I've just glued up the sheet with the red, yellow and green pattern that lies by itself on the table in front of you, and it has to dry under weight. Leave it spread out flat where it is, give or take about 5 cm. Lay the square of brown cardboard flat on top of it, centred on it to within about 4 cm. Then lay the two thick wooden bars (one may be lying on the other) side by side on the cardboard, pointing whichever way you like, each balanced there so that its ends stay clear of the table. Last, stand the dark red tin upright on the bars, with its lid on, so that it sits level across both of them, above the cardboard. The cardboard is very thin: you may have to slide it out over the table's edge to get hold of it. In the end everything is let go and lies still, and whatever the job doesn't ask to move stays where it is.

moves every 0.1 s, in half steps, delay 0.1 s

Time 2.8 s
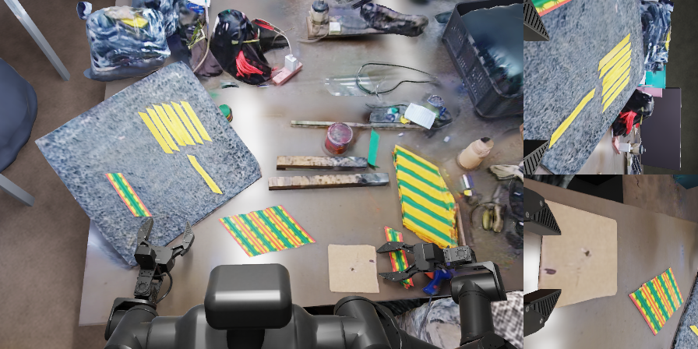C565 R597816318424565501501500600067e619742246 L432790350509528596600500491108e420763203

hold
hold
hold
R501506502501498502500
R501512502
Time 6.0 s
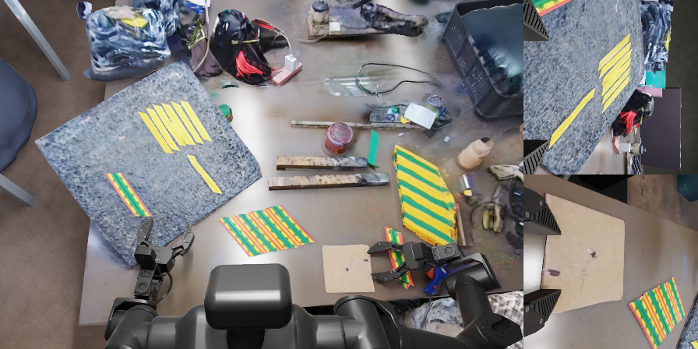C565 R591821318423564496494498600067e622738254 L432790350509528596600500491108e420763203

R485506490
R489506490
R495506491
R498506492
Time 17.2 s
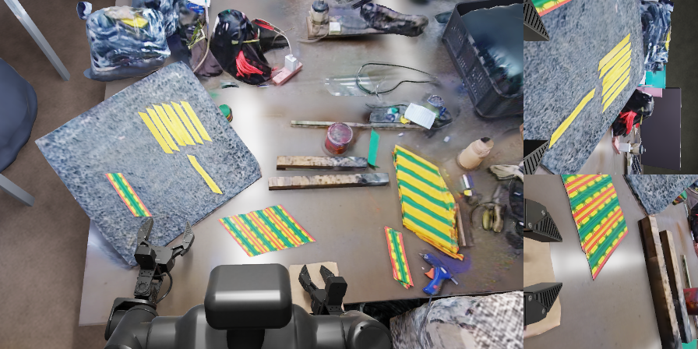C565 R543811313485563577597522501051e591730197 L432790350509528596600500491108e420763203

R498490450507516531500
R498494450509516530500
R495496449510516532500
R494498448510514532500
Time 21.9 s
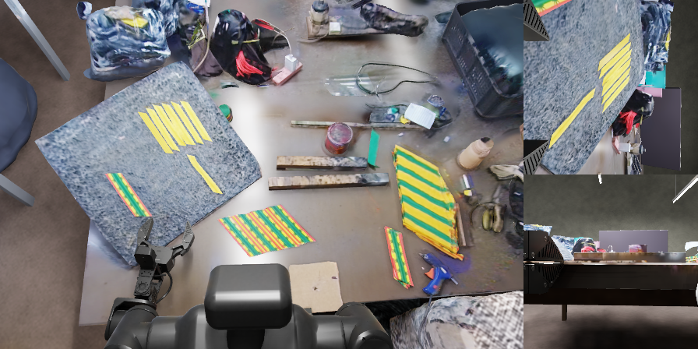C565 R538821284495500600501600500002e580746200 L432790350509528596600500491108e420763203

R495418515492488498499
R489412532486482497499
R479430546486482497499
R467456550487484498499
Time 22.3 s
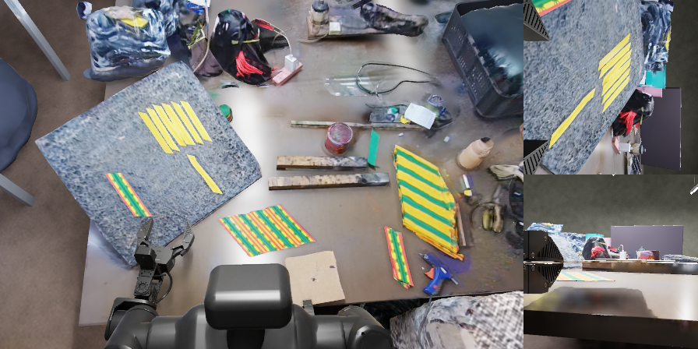C565 R536806290484509598505600491002e590738200 L432790350509528596600500491108e420763203

R464468552490484499499e524492513
R461476556492486498499e516502511
R461484556491486496499
R458484558492486498499
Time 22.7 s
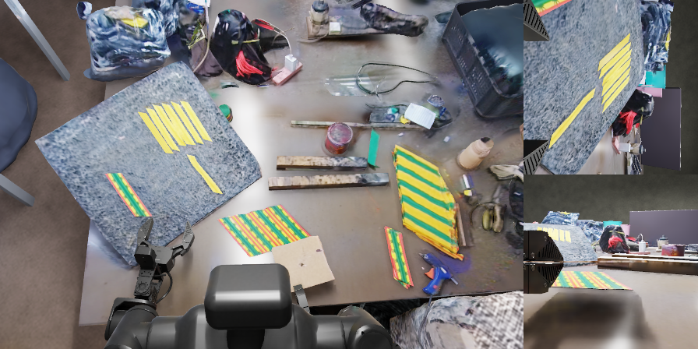C565 R528802299475518595508598484002e595737203 L432790350509528596600500491108e420763203

R458484558492486498499
R456486559492486498499
R457484561495486499499
R458490563495486499499
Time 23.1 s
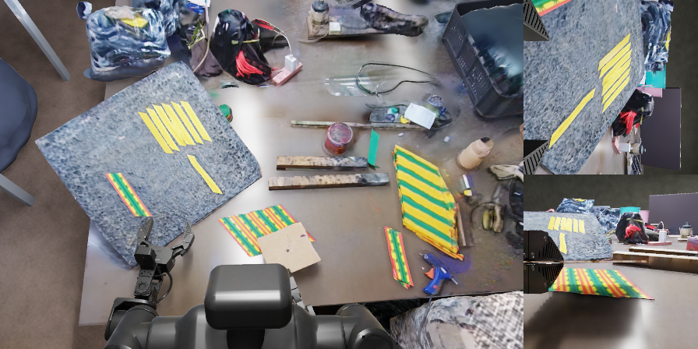C565 R518801312465527590512596476002e597744208 L432790350509528596600500491108e420763203

R459494564493484497499e496540528
R464494559493486497499e493538527
R482492544499494498499
R484498535499494498499
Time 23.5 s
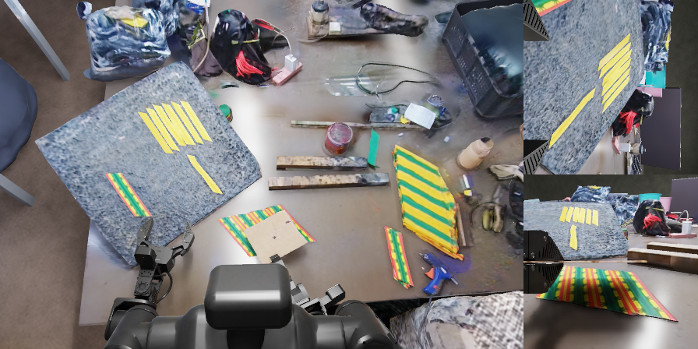C565 R511801321458532585516595472002e596750213 L432790350509528596600500491108e420763203

R483508529495492499499
R485504530497494499499
R488504526499496498499
R489504521499496498499
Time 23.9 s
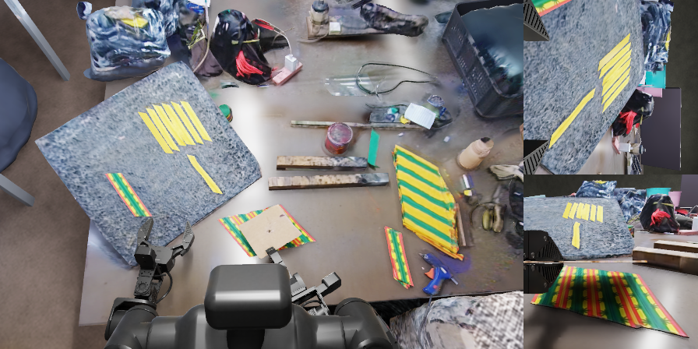C565 R508803327454535582518594470002e596755218 L432790350509528596600500491108e420763203

R491502517
R495502515499496498499
R494504513
R495502515499496498499
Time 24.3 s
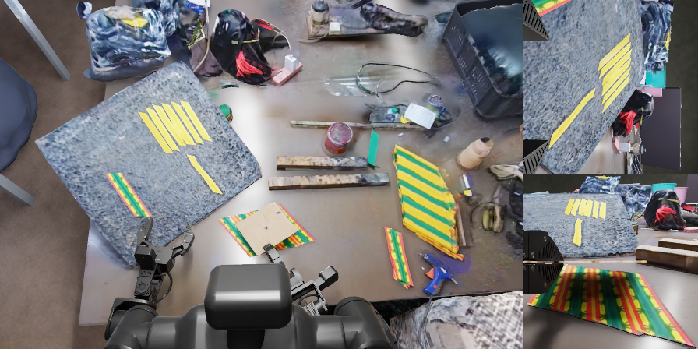C565 R506804329453537580520593469002e595758221 L432790350509528596600500491108e420763203

R494504513
R496502509
R499502503
hold
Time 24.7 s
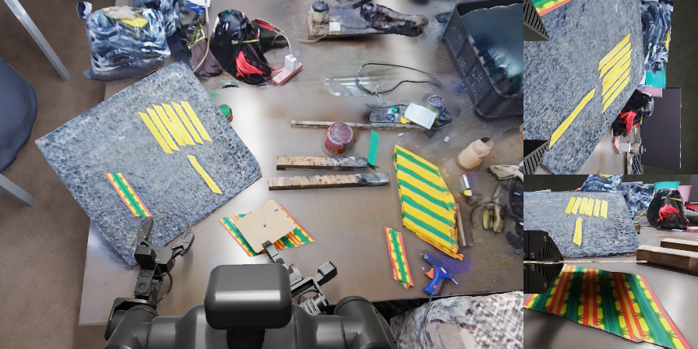C565 R505804331452537579521593469002e595759223 L432790350509528596600500491108e420763203

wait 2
R501514502498500501499
R501528502498498504499
R502528503499500503529
R505524501502500499529
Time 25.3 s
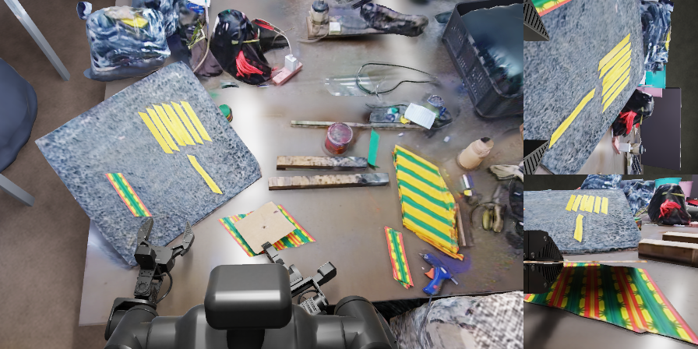C565 R505808331451538578519593467004e595759223 L432790350509528596600500491108e420763203

R502522499500500500523
R501522497499500498509
R502520499
R501520497
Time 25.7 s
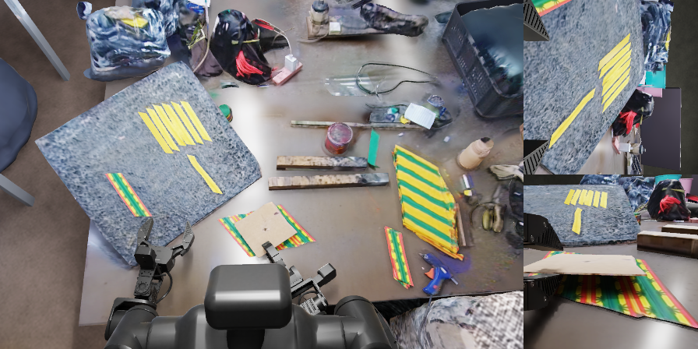C565 R506813331451538578520592468029e595760223 L432790350509528596600500491108e420763203

R514508477
R527494456
R533462459500498496500
R532430471500496493500e540440478
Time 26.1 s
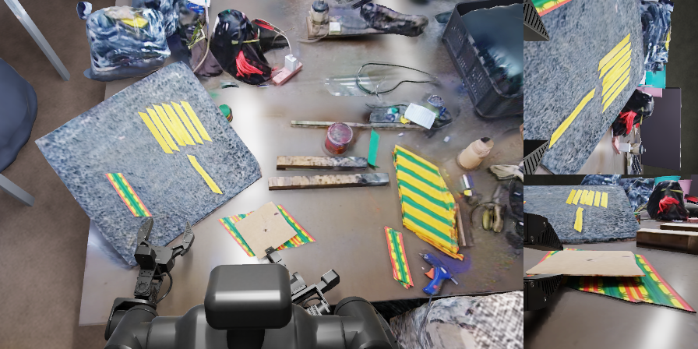C565 R509812326451538578520593468030e598756222 L432790350509528596600500491108e420763203

R537438510503490482522e542460507
R543470537504486467522
R547478558509484464516
R542482561509482464506
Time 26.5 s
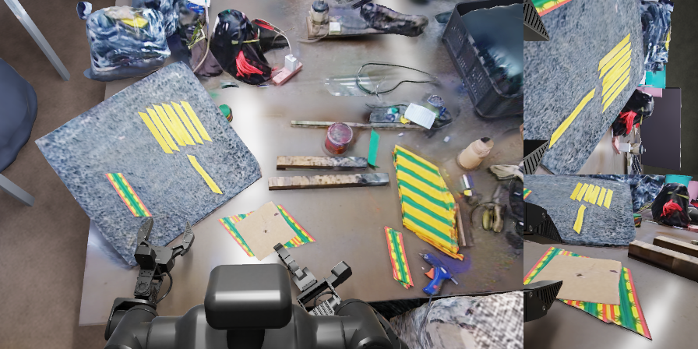C565 R517804328452545575538588471048e607748225 L432790350509528596600500491108e420763203

R542486561509482464500
R541482564509482464500
R542484561509482464500
R543482563510482463500
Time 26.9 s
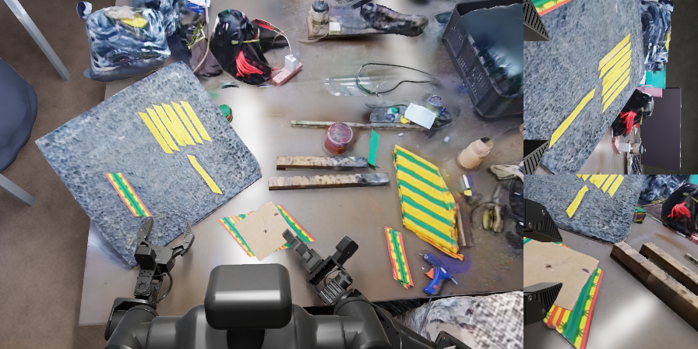C565 R526802341456555571565574483051e616744241 L432790350509528596600500491108e420763203

R543486560508484463500e526476562
R543486563509484464500e522476559
R544484565509482464500
R546486564508482463500
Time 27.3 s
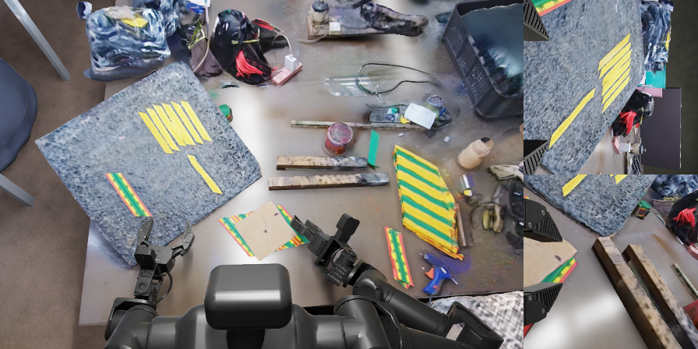C565 R535801352463564568584555495051e622739254 L432790350509528596600500491108e420763203

R546484564510480466500
R542486561511478468500
R541490557510474470500e510468540
R536492551508470474500
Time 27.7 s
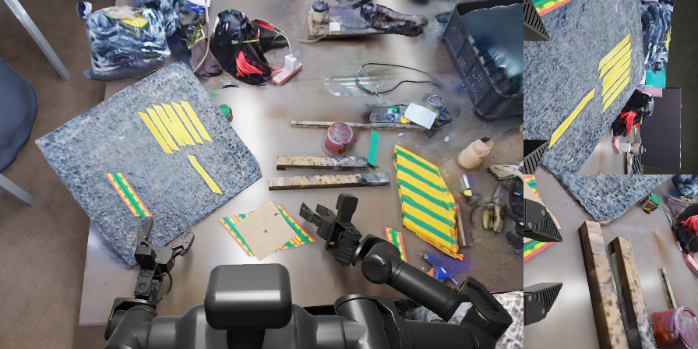C565 R542799362467567566593536510051e624732263 L432790350509528596600500491108e420763203

R537494550507468477500
R535492549508468479500
R535498542507468481500
R528498539505466485500
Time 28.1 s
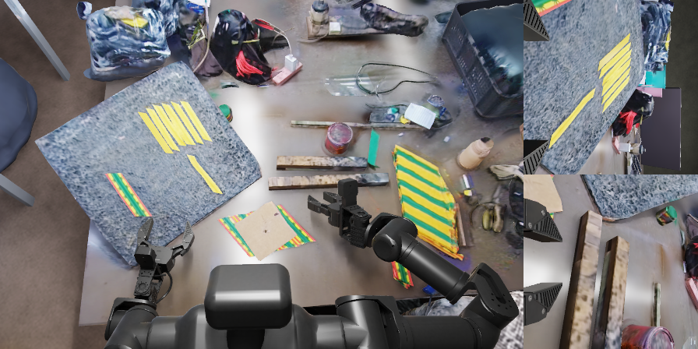C565 R548799370462570560592521535051e625727269 L432790350509528596600500491108e420763203

R530500538505464485500
R526496538506464487500
R525500534504464488500
R522500533504464491500
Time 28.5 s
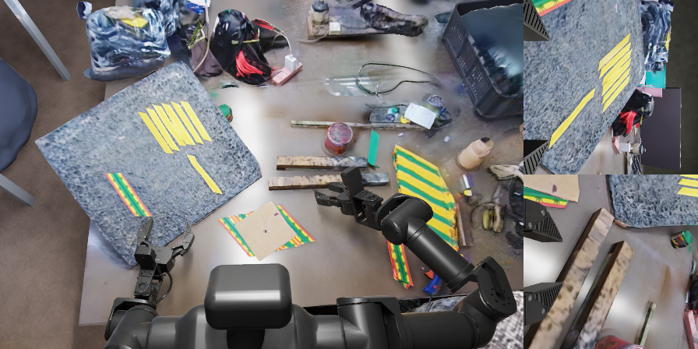C565 R553800377453573550580510560051e624728274 L432790350509528596600500491108e420763203

R521500531502466492500
R520502530502464492500
R518502529503464493500
R515502528503464493500
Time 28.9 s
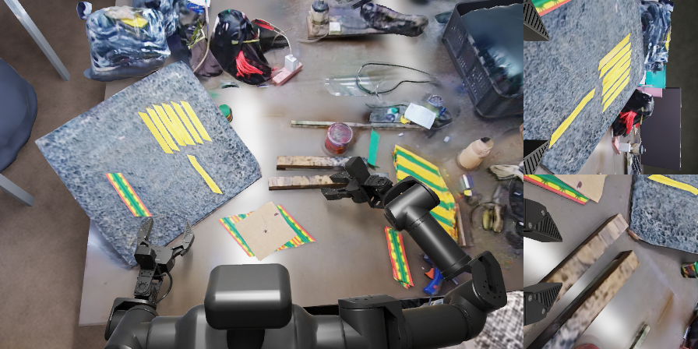C565 R557801382446576537560505580051e622731280 L432790350509528596600500491108e420763203

R514502527501462495500
R514502527501462495500
R517504527501464495500
R516504526501464495500
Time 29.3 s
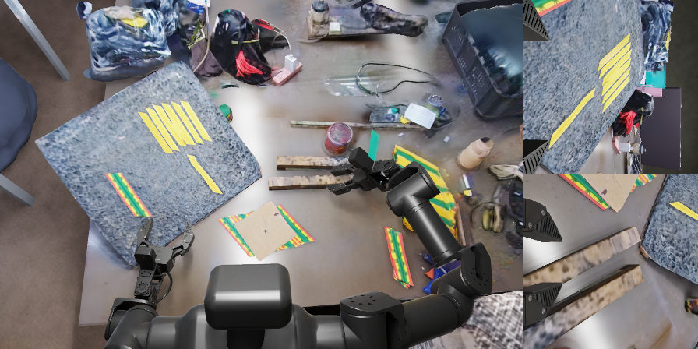C565 R561802386441578520535502594051e617735288 L432790350509528596600500491108e420763203

R513504525501466495500
R511502522501472497500
R507500519501478497500
R506500513501488497500
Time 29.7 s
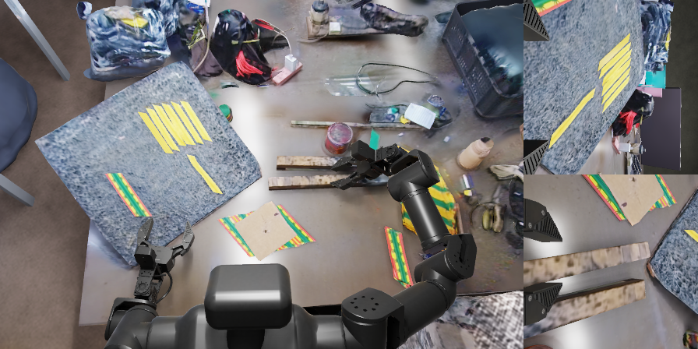C565 R564803389441580506512501599051e610738297 L432790350509528596600500491108e420763203

R503500510502488499500
R508502509499482498500
R507504512499480498500
R505500516501482497500
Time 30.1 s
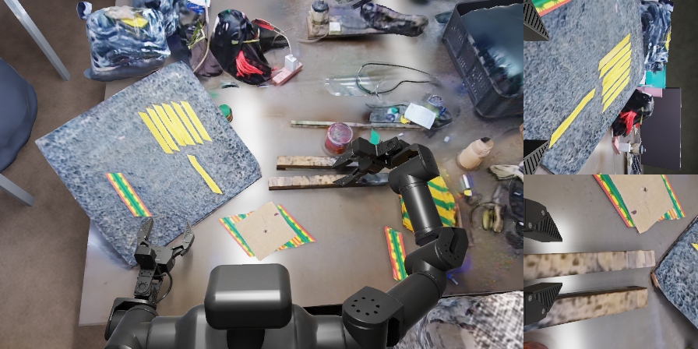C565 R565804391442581499500501600051e605738304 L432790350509528596600500491108e420763203

R503500510501492497500
R500498507
hold
hold
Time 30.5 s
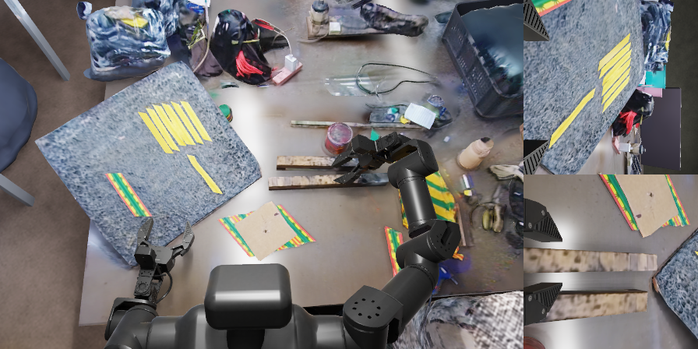C565 R566804392443582496494501600051e601738308 L432790350509528596600500491108e420763203

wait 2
R493526497
R491550494
R484558489
R480552491500502500500
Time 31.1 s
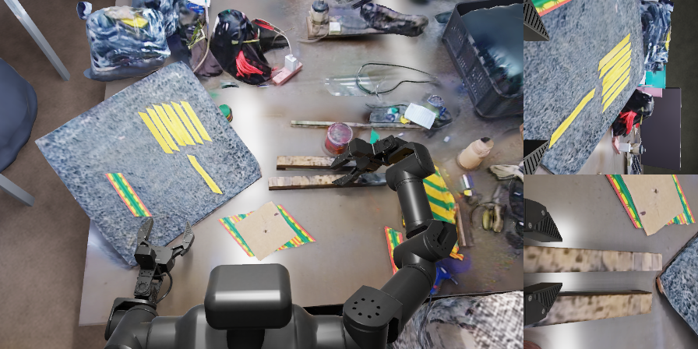C565 R564811392443582496494500600051e599740308 L432790350509528596600500491108e420763203

R478544495
R480542494
R486524497498498501460
R496510498498500501460
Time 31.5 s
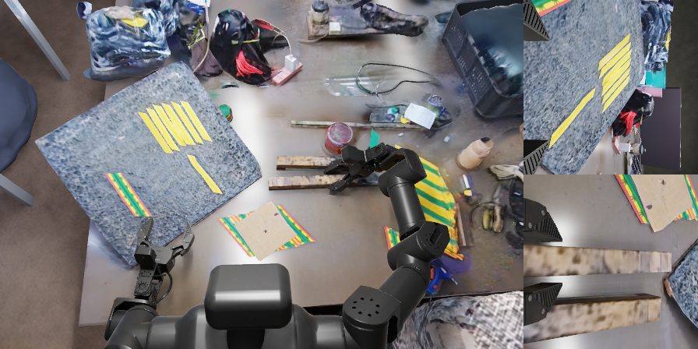C565 R560818392443582497494500600046e597743309 L432790350509528596600500491108e420763203

R502502499500500500460
R502500499500500500465
R502500499500500500465
R502500499500500500465
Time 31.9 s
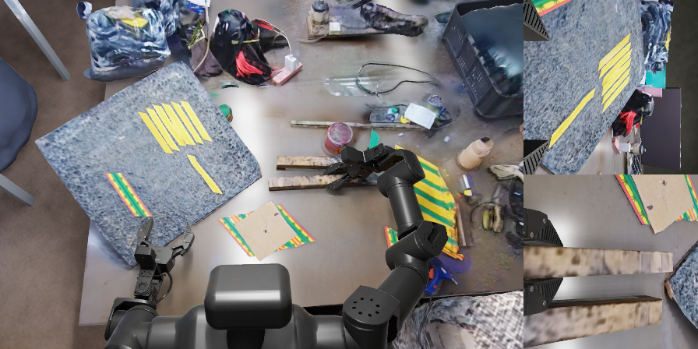C565 R560819391442582497494500600036e598742308 L432790350509528596600500491108e420763203

R499468494
R495436489
R473426467
R451438443
R442468435
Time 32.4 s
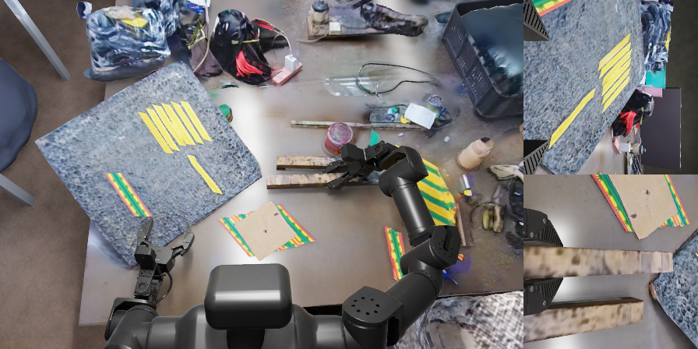C565 R555806385442582497495500600036e605740302 L432790350509528596600500491108e420763203

R447490443
R447498448
R469498468
R467496469
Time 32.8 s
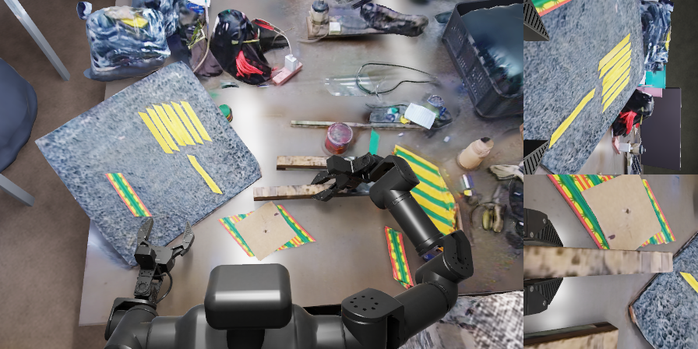C565 R546806376443582496494500600036e611739295 L432790350509528596600500491108e420763203

R458496462
R443496448e507510477
R467498469e502512485
R465496470
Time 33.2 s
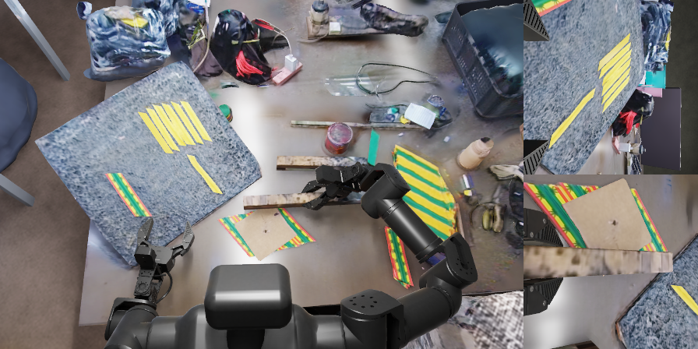C565 R538806368443582496494500600036e613739292 L432790350509528596600500491108e420763203

R454496462
R443496448
R467498469
R467498469
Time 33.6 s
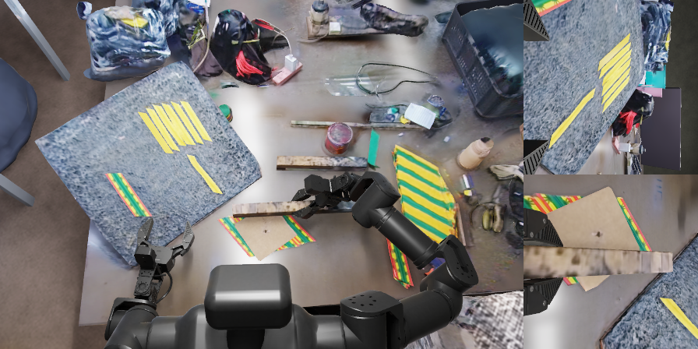C565 R528805360442582496494500600036e614740289 L432790350509528596600500491108e420763203

R456498461
R442496446
R463498466
R463500466
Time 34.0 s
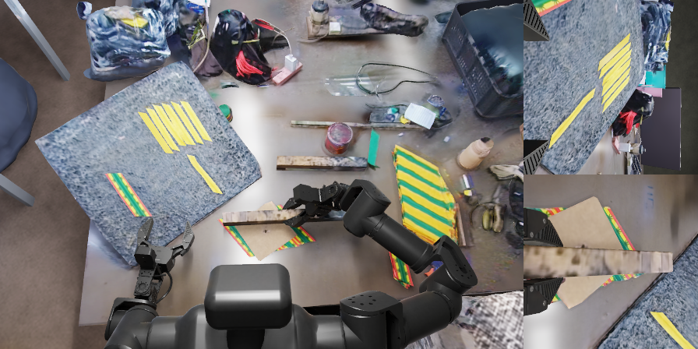C565 R520805352443582496494500600036e613742289 L432790350509528596600500491108e420763203

R455504460
R443504448
R462504464
R473510474e487524494
